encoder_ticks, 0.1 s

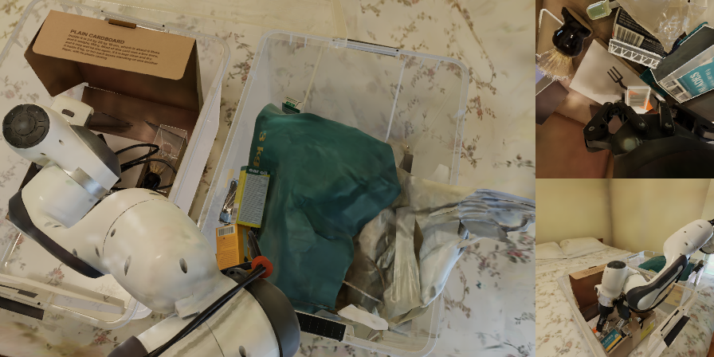R joints 32 63 24 -69 -33 141 25, 542 610 -26, 19 18 -97, -65 76 2, 59. Camera 267 132 958, 32 8 -94, 25 -97 0
2411,2767,2325,1263,1673,3651,2336,59

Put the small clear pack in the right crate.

2409,2764,2326,1259,1672,3653,2337,19
